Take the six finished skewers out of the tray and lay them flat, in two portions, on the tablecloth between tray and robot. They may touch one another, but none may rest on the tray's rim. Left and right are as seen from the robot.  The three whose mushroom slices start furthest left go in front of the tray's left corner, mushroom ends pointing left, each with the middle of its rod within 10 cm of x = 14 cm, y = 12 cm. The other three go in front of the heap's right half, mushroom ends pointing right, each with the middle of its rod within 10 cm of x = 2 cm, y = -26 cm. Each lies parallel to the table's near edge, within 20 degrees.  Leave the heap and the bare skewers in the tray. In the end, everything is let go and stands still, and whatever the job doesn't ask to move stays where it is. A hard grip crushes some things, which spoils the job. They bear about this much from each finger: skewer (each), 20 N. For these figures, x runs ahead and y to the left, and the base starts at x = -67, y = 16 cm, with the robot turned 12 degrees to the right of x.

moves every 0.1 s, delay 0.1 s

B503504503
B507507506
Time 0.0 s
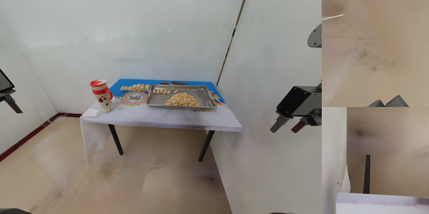C536 R616581322498600501400498499075e587470250 L366568323501600498500498400074e323563311 E500536

B510511509
B512514510
B513515511
B513515512
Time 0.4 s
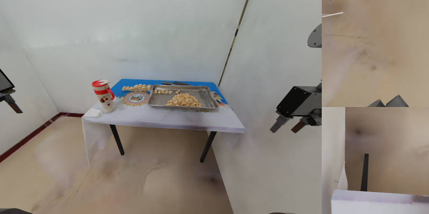C535 R616579321498600501400498499075e587468249 L366566322501600498500498400074e323561310 E500536

B514515512
B514515512
B514515512
B514515513
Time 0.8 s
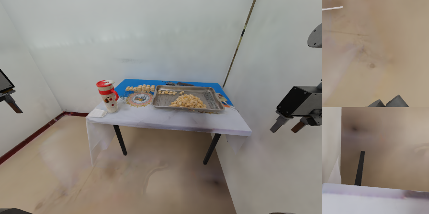C536 R618579318498600501400498500075e588468246 L368566320501600498500498400074e325561308 E500536

B513515513
B513515513
B513515513
B514515512
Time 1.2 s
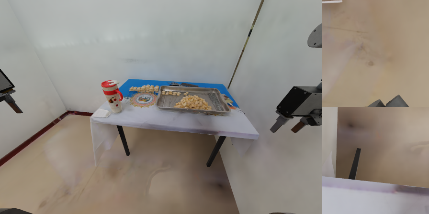C535 R616582320498600501400498499075e588471248 L366570320501600498501498400074e323565308 E500536

B514515512
B514515512
B514515512
B513515513
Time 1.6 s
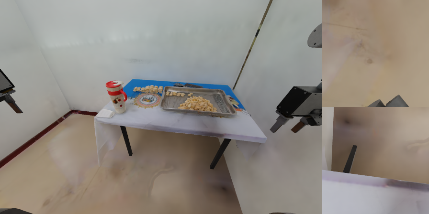C535 R613577319498600501400498500075e584466248 L363564322501600498500498400074e320559310 E500536

B513515513
B513515513
B514515512
B514515512
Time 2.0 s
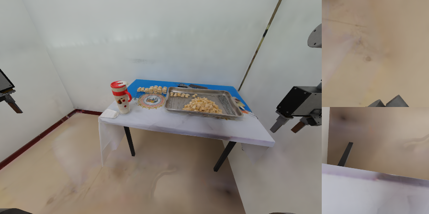C536 R615578320498600501400498499075e586467249 L365565321501600498501498400074e322561309 E500536

B514515512
B514515512
B513515513
B513515513
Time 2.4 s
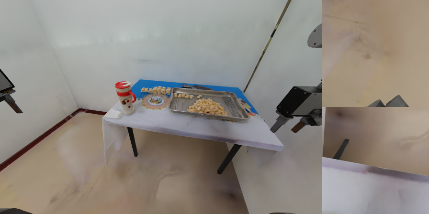C536 R616581319498600501400498499075e587470248 L366568320501600498501498400074e323564308 E500536

B513515513
B514515513
B514515512
B514515512
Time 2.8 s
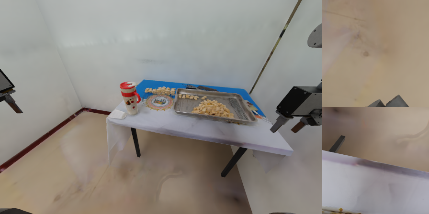C536 R613580321498600501400498499075e585469250 L363567322501600498500498400074e320562310 E500536

B514515512
B514515513
B514515513
B514515513
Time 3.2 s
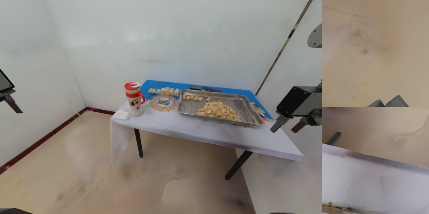C536 R615578321498600501400498498075e587467249 L365565320501600498501498400074e322560307 E500536

B514515513
B513515512
B513515512
B513515512
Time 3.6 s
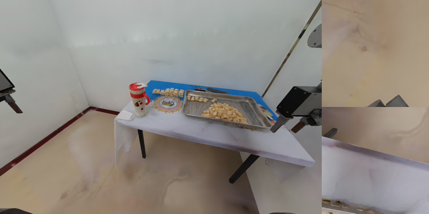C535 R615577325498600501400498497075e587466253 L365564322501600498502498400074e322559309 E500536

B514515512
B514515513
B514515513
B514515513
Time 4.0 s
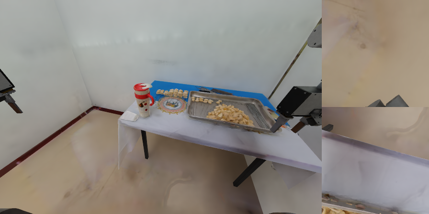C536 R616578319498600501400498499075e587467248 L366565319501600498501498400074e323561307 E500536

B514515512
B514515512
B514515512
B514515513
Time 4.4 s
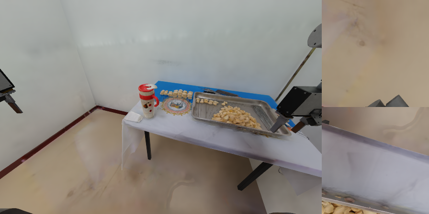C535 R616578323498600501400498498075e588467252 L366565322501600498501498400074e323560310 E500536

B514515513
B513515513
B513515513
B513515512
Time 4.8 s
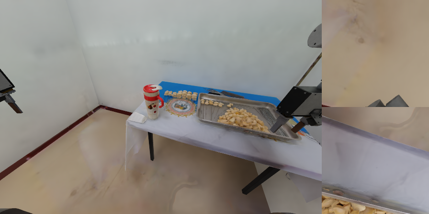C536 R615578321498600501400498499075e586467249 L365565322501600498500498400074e322560310 E500536

B514514512
B514514512
B514514513
B514515513
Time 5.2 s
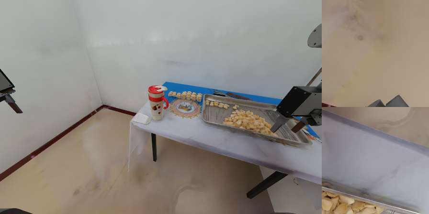C536 R615577318498600501400498500075e586466247 L365564321501600498499498400074e322560310 E500536

B514515513
B514515512
B514515512
B514515512
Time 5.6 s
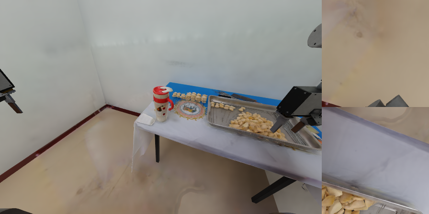C536 R614581318498600501400498499075e585470247 L364569319501600498500498400074e321564307 E500536

B514515513
B514515513
B514515513
B514515513
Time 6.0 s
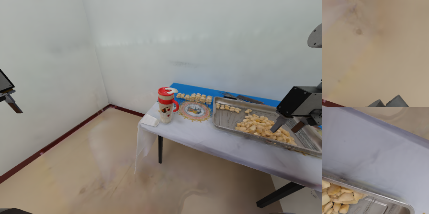C536 R615576319498600501400498500075e586465248 L365564321501600498500498400074e322559310 E500536

B514515512
B513514512
B513514512
B513514513
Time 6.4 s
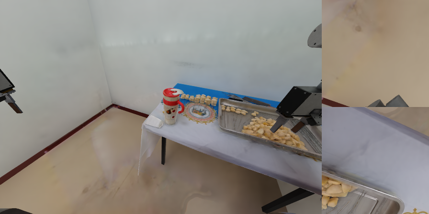C536 R615576324498600501400498498075e587465252 L365563322501600498502498400074e322558309 E500536

B514515513
B514515513
B514515513
B514515512
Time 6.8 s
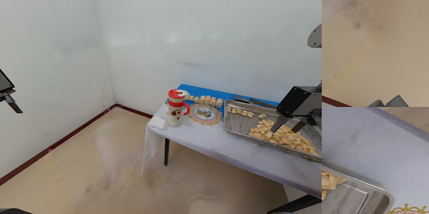C536 R614578318498600501400498500075e585467247 L364565321501600498500498400074e321560309 E500536

B514515512
B514515512
B514515512
B514514513
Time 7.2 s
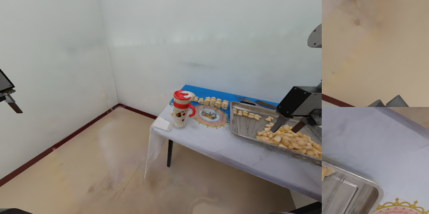C536 R614579322498600501400498498075e586468251 L364567322501600498501498400074e322562309 E500536

B514514513
B511511509
B507507506
B504504504
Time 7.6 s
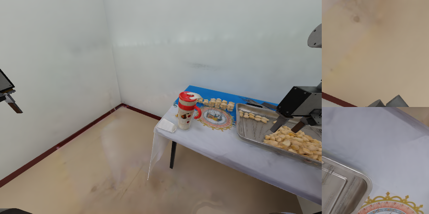C536 R616578320498600501400498498075e588467248 L366565319501600498501498400074e323560307 E500536

hold
hold
hold
hold
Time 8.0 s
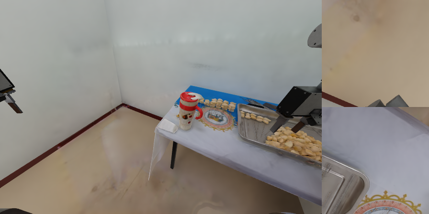C536 R616578320498600501400498498075e588467248 L366565319501600498501498400074e324560307 E497536

hold
E225500
E225500
E272500
E343500
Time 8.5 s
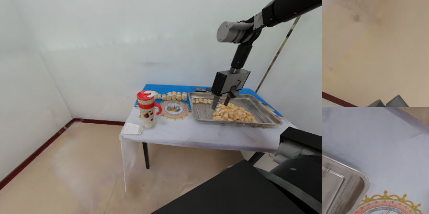C536 R572580359497600500409498459075e574469283 L343567260502600499541498409074e308562231 E476536

E415500
E478500
hold
hold
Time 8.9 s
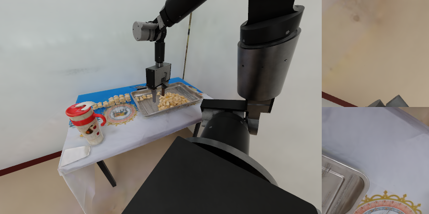C536 R497578381498600499443498418075e539467317 L353565177502600500582498443074e338560135 E445536

R497498505500501500500e499499507
R489496519499504500500e497498526
R482495537498508500500e495499549
R479496555498513499500e493503567
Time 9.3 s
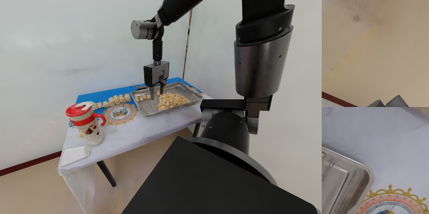C536 R494577388498600499439497421075e538467326 L353565177502600500582498443074e338560135 E445536

R481499570498517499500e493509578
R488504580499520500500e496516580
R499509583500522499500e499522576
R508512578501521498500e501524566
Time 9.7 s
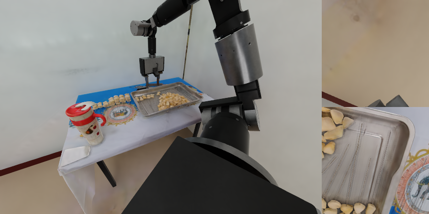C536 R487576415498600498422497437075e536471354 L353565177502600500582498443074e338560135 E445536

R512512562502518499500e502521549
R510508537501511499500e503513528
R504503513500504499500e501505511
hold
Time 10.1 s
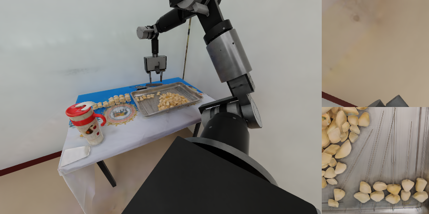C536 R491580442500600500408500460075e536479376 L353565177502600500582498443074e338560135 E445536

hold
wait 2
R483515499e488506505
R453544495e465521513
R451549491e462524513
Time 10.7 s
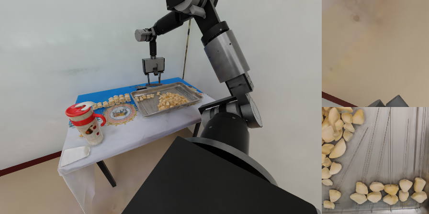C536 R484586442500600500408500461075e533482378 L353565177502600500582498443074e338560135 E445536

R479524493e483511505
R497504498
hold
hold
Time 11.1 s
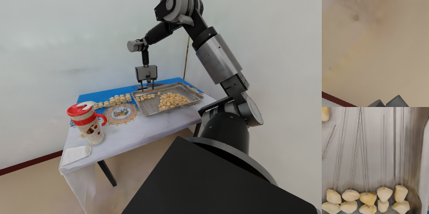C536 R475595440500600500408500460075e525487380 L353565177502600500582498443074e338560135 E445536

hold
R500501500500500500460
R500502500500500500460
R500501500500500500465
R500501500500500500478
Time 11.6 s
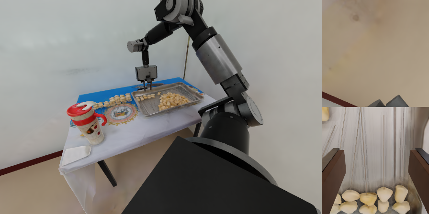C536 R475596440500600500408500460032e525487380 L353565177502600500582498443074e338560135 E445536

R500500500500500500492
hold
hold
hold
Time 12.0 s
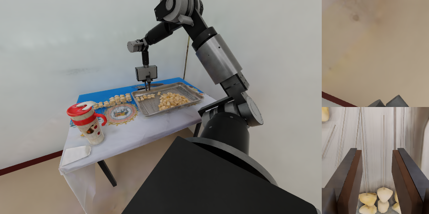C536 R475596440500600500408500460018e524488381 L353565177502600500582498443074e338560135 E445536

R495506505e496506506
R482523519500498501500e484523520
R471543533e472543533
R471558539499499500500e468559540
R477564539e471565538
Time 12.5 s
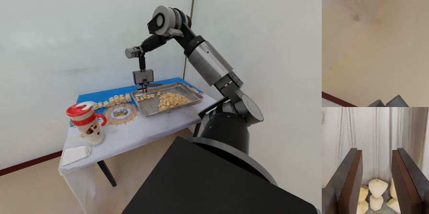C536 R468605448499600501409499459018e518497388 L353565177502600500582498443074e338560135 E445536

R486558533e479558530
R495538521e489538518
R500515507e496514506
R500503501
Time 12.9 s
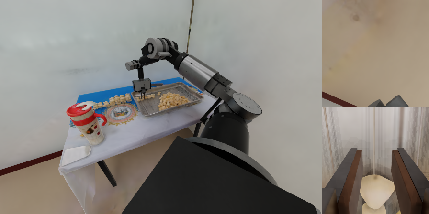C536 R461629463499600500409499458018e509520401 L353565177502600500582498443074e338560135 E445536

hold
hold
hold
R500500500501500499491
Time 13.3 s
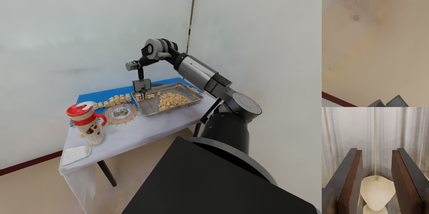C536 R461629463499600500409499458018e509521401 L353565177502600500582498443074e338560135 E445536

R501501500501500499491
R501502499
R501502500
R501502500
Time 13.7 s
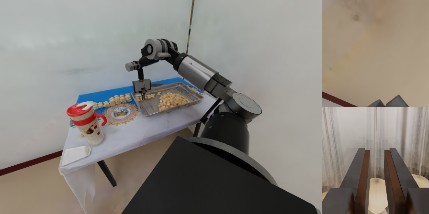C536 R461630462500600500409500458008e508521401 L353565177502600500582498443074e338560135 E445536

R500502500
R500502500
R500503500
R500503500
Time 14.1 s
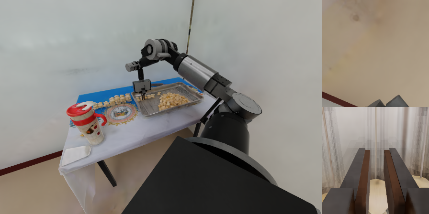C536 R461630463500600500409500458008e508521401 L353565177502600500582498443074e338560135 E445536

hold
R501502500
R501502500
R500502500
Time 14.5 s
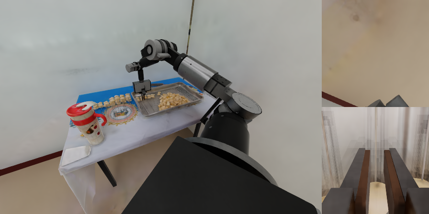C536 R461631462500600500409500458008e508521401 L353565177502600500582498443074e338560135 E445536

R500503500
R500502500
R500502500
R500502500
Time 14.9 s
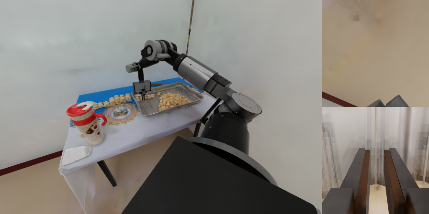C536 R461632462500600500409500458008e508522401 L353565177502600500582498443074e338560135 E445536

R500502500
R500503500
R501502500
R501502500
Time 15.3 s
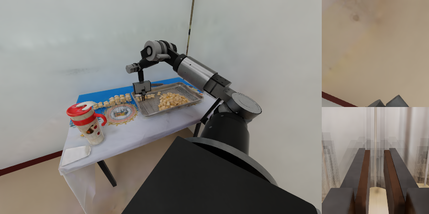C536 R461633462500600500409500458008e508522402 L353565177502600500582498443074e338560135 E445536

R500502500
hold
R500502501
R500503501
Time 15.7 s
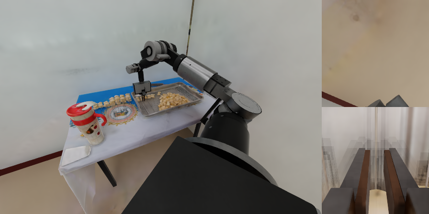C536 R461634462500600500409500458008e508523402 L353565177502600500582498443074e338560135 E445536

R500502500
R500502500
hold
R501501500
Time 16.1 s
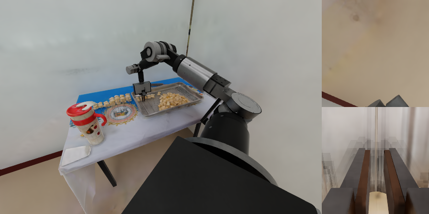C536 R461635463500600500409500458008e507523402 L353565177502600500582498443074e338560135 E445536

R501502500
hold
R500501500
R500502500
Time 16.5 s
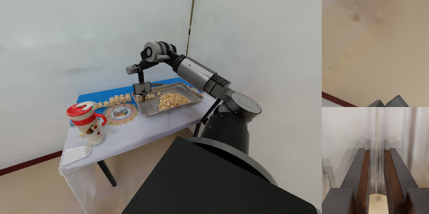C536 R461635463500600500409500458008e507524402 L353565177502600500582498443074e338560135 E445536

hold
R500501500
R500502500
R500502500
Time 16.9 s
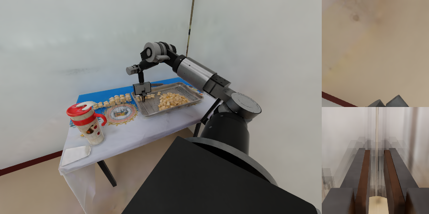C536 R461636463500600500409500458008e507524402 L353565177502600500582498443074e338560135 E445536

R500502500
hold
R500502500
R500502500
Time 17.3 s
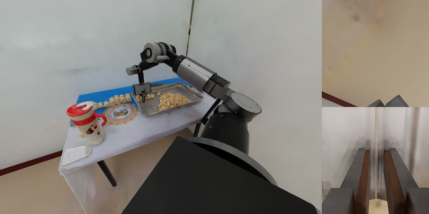C536 R461637463500600500409500458008e507524402 L353565177502600500582498443074e338560135 E445536

hold
R500501500
R500502500
R501503500
R500503500
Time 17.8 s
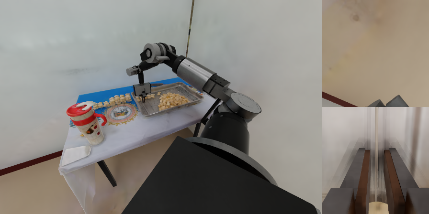C536 R461638463500600500409500458008e507525402 L353565177502600500582498443074e338560135 E445536

hold
R500500500
hold
R500500500
R500499499
R500498499
